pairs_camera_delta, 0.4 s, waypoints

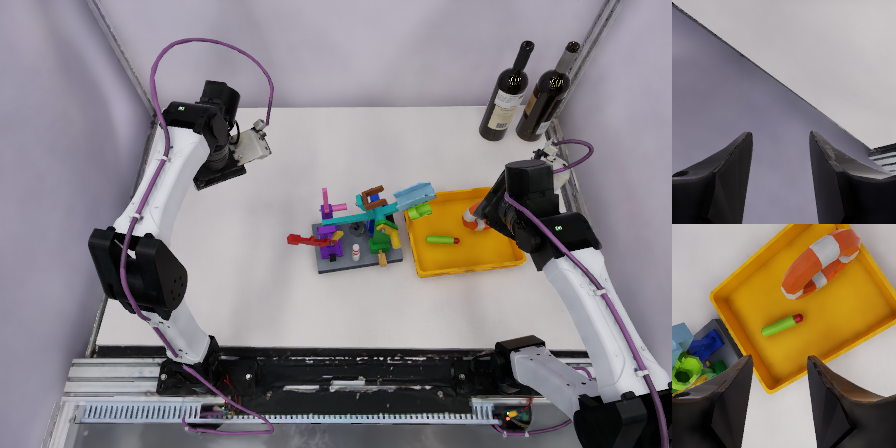R 303 -25 859, 14 -30 94, 85 52 3, 41. L -285 -101 909, -25 16 96, 42 91 -4, 38. Camera 970, -3 -49 -87

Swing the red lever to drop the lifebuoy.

R: position x=+0 y=+0 z=+0 rotation rx=+0.0 ry=+0.0 rz=-0.1 grip=+1 | L: position x=+11 y=-6 z=-3 rotation rx=+2.6 ry=+2.7 rz=-2.0 grip=+1
